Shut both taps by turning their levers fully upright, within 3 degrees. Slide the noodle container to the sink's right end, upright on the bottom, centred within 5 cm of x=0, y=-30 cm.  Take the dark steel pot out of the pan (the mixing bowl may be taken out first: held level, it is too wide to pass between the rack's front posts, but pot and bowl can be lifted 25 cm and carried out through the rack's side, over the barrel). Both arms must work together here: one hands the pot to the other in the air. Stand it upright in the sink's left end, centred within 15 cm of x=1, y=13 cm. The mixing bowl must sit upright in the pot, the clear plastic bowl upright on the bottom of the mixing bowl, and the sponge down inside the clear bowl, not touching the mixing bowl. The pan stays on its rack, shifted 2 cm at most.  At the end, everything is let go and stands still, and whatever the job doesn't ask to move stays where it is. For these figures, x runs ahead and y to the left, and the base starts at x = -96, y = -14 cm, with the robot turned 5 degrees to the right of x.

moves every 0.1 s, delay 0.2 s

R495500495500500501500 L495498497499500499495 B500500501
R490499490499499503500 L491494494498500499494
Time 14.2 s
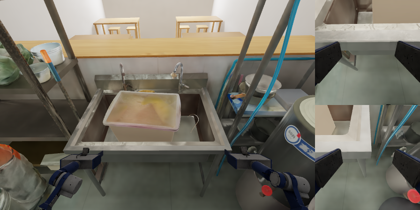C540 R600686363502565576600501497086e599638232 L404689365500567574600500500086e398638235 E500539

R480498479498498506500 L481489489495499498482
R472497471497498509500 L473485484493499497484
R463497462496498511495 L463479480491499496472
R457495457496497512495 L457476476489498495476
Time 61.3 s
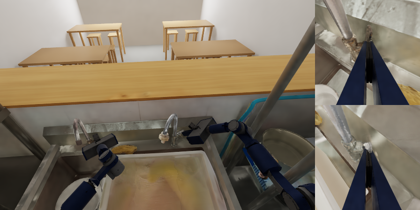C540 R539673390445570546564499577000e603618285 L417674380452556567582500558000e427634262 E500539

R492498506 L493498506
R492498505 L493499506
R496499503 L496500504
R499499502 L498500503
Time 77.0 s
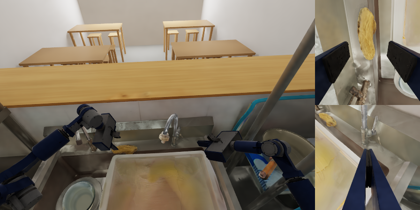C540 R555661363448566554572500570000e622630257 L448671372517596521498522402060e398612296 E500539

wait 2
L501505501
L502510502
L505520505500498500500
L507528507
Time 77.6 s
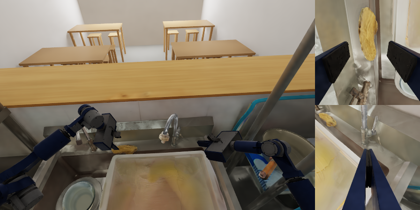C540 R555661363448566554572500570000e622630257 L448673373517596522498522403060e400612297 E500539

L507530506500499500500
L506530507500498500500
L506527506
L505524506
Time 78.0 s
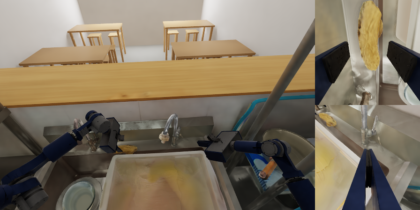C540 R555661363448566554572500570000e622630257 L450684376516596522501523403060e403613297 E500539

L504518505
L503514503
L502507502500500500478
L501502500500500500478
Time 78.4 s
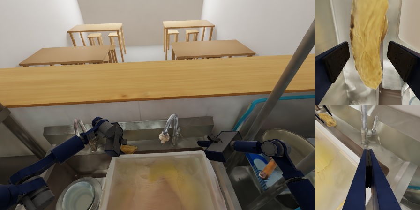C540 R555661363448566554572500570000e622630257 L452694378516596522502522402060e408614297 E500539

L500501500500500500475
L500502500500500500480
L500501500500500500483
L500501500500500500484
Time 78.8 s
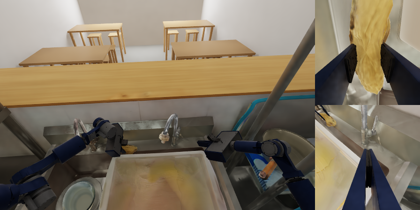C540 R555661363448566554572500570000e622630257 L452695378516596522502522402029e409613297 E500539

L500500500500500500485
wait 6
L500493499
L499486499
L498472498
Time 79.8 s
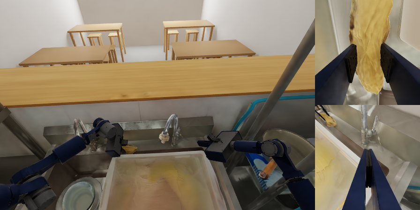C540 R555661363448566554572500570000e622630257 L453695378516596522501522402029e408613297 E500539

L497461496
L497453485499495498490
L497449474498490497490
L499461458497483494490
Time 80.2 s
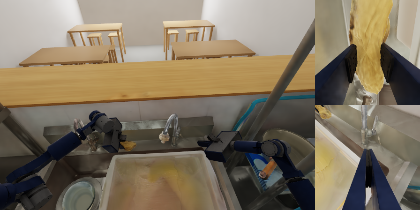C540 R555661363448566554572500570000e622630257 L452677375516596522505522403028e404614296 E500539

L502473445495476491490
L502481439494474491490
L502481440494473491490
L497488446493473493490
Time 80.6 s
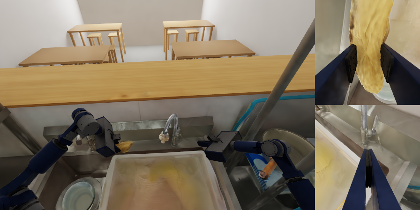C540 R555661363448566554572500570000e622630257 L452663357520595522534514407028e401621288 E500539

L492493452493473494490
L483502461491473496490
L477509469489473498490
L470516479488472500490
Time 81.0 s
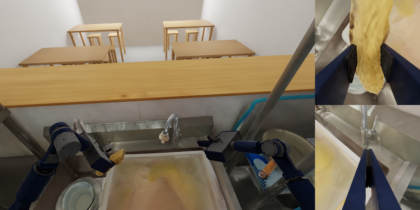C540 R555661363448566554572500570000e622630257 L449658334520596520571500429028e405630274 E500539

L465521485488473501490
L463523487487473501490
L463523488487473501490
L463523488487474502490
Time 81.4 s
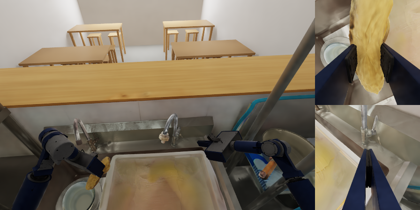C540 R555661363448566554572500570000e622630257 L435665326513599510594491466028e407633267 E500539

L463523488486474502490
L463522489487473501490
L463522489488473501490
L465530489487474501490
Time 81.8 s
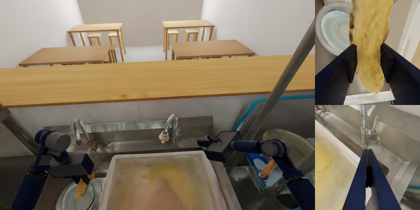C540 R555661363448566554572500570000e622630257 L418676321509599494599492509028e407634265 E500539

L466537490486475501490
L477549493487483499490
L487558496490491497490
L494553498493496497490
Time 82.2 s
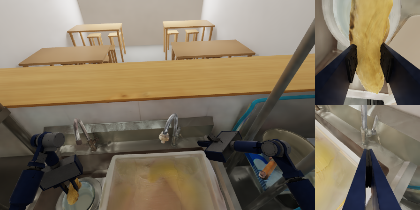C540 R555661363448566554572500570000e622630257 L404691317512597477589499546028e405632267 E500539

L498547500495499497490
L500534502497500498490
L500523501498500499490
L500518501
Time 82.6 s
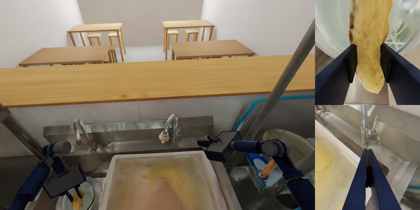C540 R555661363448566554572500570000e622630257 L401713316518593468586501552028e402630272 E500539

L500516500
L500514500
L500513500
L500507501
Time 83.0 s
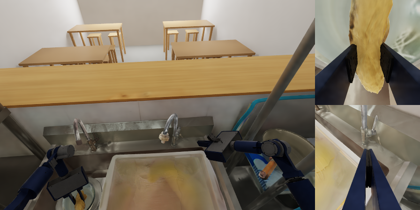C540 R555661363448566554572500570000e622630257 L402721316519592467586501552028e401628275 E500539

hold
hold
hold
hold
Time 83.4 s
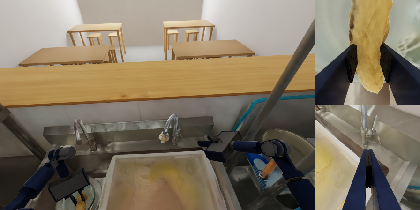C540 R555661363448566554572500570000e622630257 L402723316519593467586501552028e401627276 E500539

L500501500499500499526
L500501500499500499526
L499500501500500500508
hold
hold
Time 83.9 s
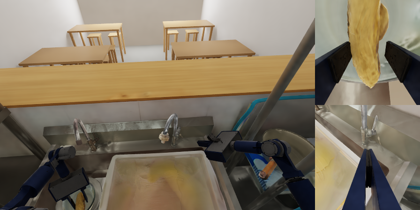C540 R555661363448566554572500570000e622630257 L402723316519592466586501551053e401627277 E500539

hold
L500492500502500501500
L500485500503500502500
L498471500505500503500
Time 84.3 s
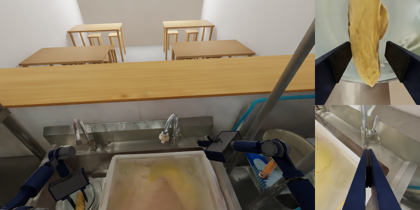C540 R555661363448566554572500570000e622630257 L401722317519593467586500551053e401627276 E500539

L497459498507500505500
L490449497508500506500
L485442497509500506500
L484447498508500505500
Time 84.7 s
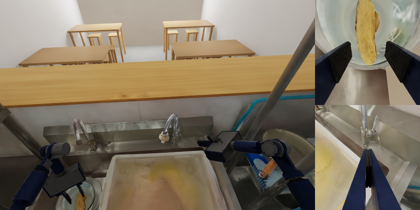C540 R555661363448566554572500570000e622630257 L400707317514596477586500551053e402632267 E500539

L486455498507500504500
L491470498505500503500
L494481499503500502500
L497492500
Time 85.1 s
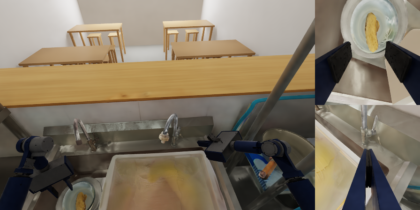C540 R555661363448566554572500570000e622630257 L394684317507599489586500551053e401634261 E500539

hold
hold
hold
hold
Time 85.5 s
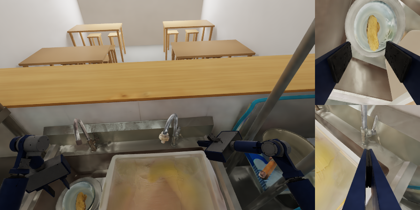C540 R555661363448566554572500570000e622630257 L393682317506599490586500551053e401634261 E500539

hold
hold
hold
hold
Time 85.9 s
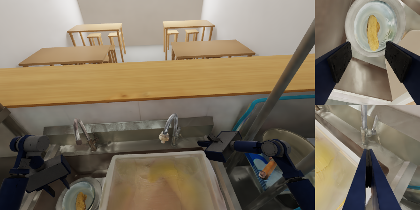C540 R555661363448566554572500570000e622630257 L393682317506599490586500551053e401634261 E500539

hold
hold
hold
hold
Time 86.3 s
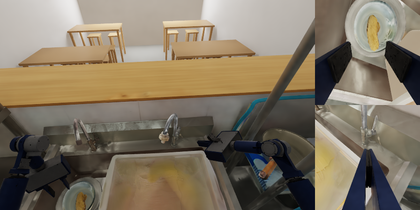C540 R555661363448566554572500570000e622630257 L393682317506599490586500551053e401634261 E500539

hold
hold
hold
hold
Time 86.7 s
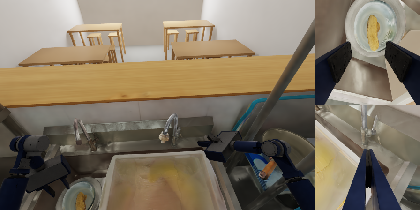C540 R555661363448566554572500570000e622630257 L393682317506599490586500551053e401634261 E500539

done
